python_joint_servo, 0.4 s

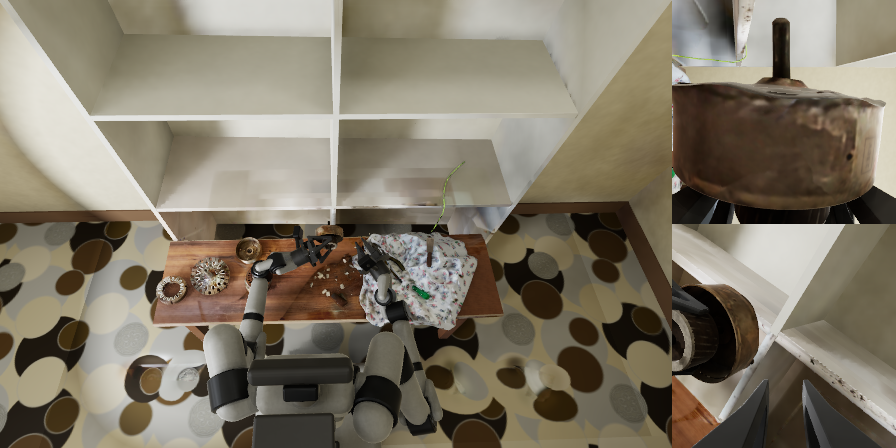R joints 31 33 8 -137 -3 -7 -19, 461 -161 237, 87 48 7, 39 -78 50, 21. L joints 1 3 -6 -90 95 65 -12, 481 -64 207, 33 -91 24, -2 25 97, 51. Camera -121 -45 1342, 51 -3 -86, -4 -100 1
right.servo_j([0.538, 0.579, 0.139, -2.389, -0.050, -0.125, -0.337])
right.gripper.move(0.021)
left.servo_j([0.026, 0.052, -0.097, -1.573, 1.666, 1.137, -0.206])
left.gripper.move(0.051)

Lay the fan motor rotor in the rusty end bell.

right.servo_j([0.592, 0.694, 0.237, -2.364, 0.078, -0.253, -0.458])
right.gripper.move(0.031)
left.servo_j([-0.003, 0.119, -0.106, -1.629, 1.514, 1.155, -0.331])
left.gripper.move(0.010)
